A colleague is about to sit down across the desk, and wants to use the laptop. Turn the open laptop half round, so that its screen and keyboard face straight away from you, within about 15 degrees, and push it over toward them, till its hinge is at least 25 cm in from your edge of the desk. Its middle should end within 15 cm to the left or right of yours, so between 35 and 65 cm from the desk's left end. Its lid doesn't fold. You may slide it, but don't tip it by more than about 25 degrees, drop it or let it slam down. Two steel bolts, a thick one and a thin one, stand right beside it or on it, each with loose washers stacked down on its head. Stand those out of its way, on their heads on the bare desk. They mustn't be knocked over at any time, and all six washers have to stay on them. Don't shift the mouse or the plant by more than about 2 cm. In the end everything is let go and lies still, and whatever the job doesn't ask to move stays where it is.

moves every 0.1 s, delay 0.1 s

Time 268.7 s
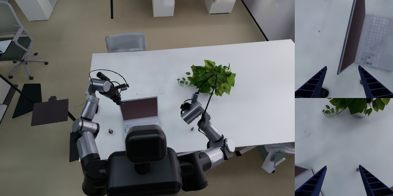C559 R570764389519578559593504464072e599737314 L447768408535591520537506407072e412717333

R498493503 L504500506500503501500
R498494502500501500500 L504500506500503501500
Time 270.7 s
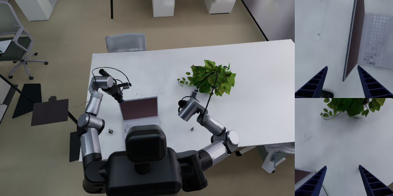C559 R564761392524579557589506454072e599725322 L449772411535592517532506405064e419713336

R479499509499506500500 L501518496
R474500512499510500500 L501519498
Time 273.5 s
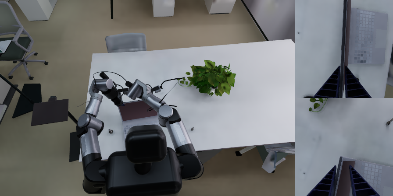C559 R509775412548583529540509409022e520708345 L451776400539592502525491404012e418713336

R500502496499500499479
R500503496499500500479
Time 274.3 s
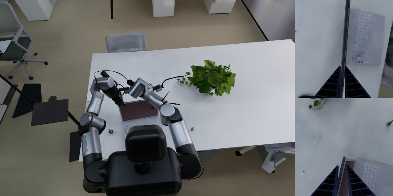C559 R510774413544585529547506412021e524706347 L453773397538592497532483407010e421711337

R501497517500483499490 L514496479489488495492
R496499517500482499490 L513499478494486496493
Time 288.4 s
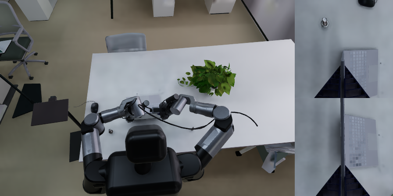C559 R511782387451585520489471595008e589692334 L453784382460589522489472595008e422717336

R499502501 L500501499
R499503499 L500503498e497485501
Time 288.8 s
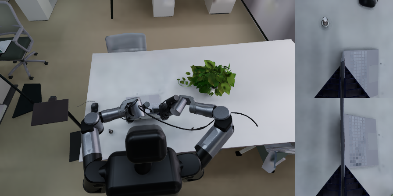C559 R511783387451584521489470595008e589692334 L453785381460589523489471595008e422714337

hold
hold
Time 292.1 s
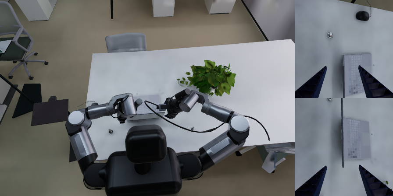C559 R521759381450584521490470595072e600684320 L444761373460589523489471595073e410696333

hold
hold
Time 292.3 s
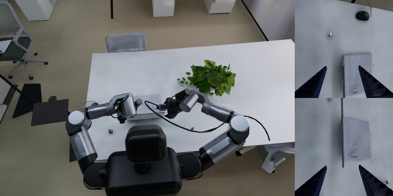C559 R521759381450584521490470595072e600684320 L444761373460589523489471595073e410696333

hold
hold
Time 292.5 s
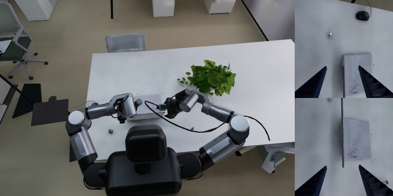C559 R521759381450584521490470595072e600684320 L444761373460589523489471595073e410696333

hold
hold
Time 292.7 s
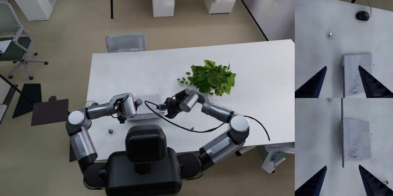C559 R521759381450584521490470595072e600684320 L444761373460589523489471595073e410696333

done
